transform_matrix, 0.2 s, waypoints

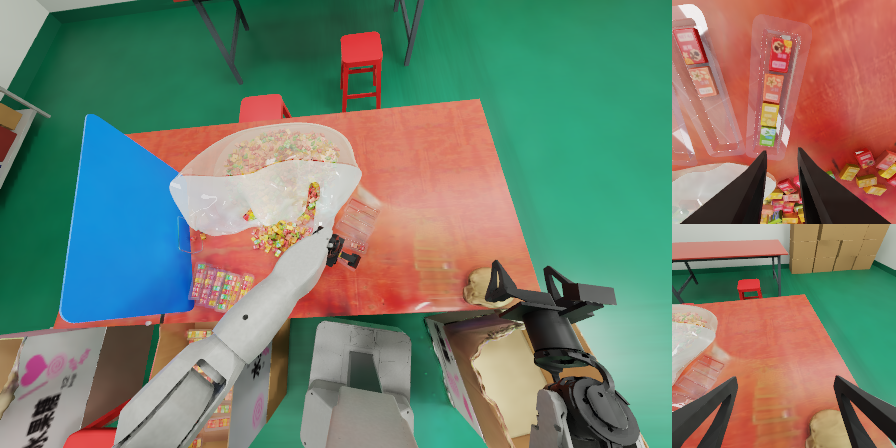R 436 -251 386, 92 -2 -40, -2 -100 0, 89. L 478 162 50, 0 1 -100, -95 32 0, 27. Base. Head 15 60. Camera 353 67 840, 29 11 -95, 13 -99 -8
right matrix: 0.395 -0.016 0.918 0.436 -0.004 -1.000 -0.016 -0.251 0.918 0.002 -0.395 0.386; gripper: 0.089
left matrix: -0.317 -0.949 0.001 0.478 -0.949 0.317 0.012 0.162 -0.012 0.003 -1.000 0.050; gripper: 0.027
base: 0.000 0.000 0.000
head: 0.261 1.049

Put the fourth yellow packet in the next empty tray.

right matrix: 0.396 -0.017 0.918 0.436 -0.004 -1.000 -0.017 -0.251 0.918 0.003 -0.396 0.386
left matrix: -0.399 -0.916 0.031 0.460 -0.917 0.399 -0.022 0.183 0.008 -0.037 -0.999 0.061; gripper: 0.028
